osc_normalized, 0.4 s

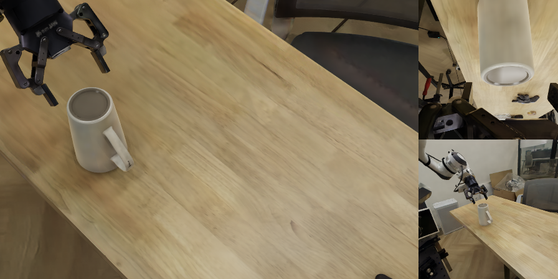R 491 294 150, -5 -68 -74, 100 -7 0, 84. Camera 196 -247 894, 40 39 -83, 69 -72 0

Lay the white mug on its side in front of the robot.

[0.040, -0.017, 0.007, 0.065, -0.034, -0.446, -1.00]
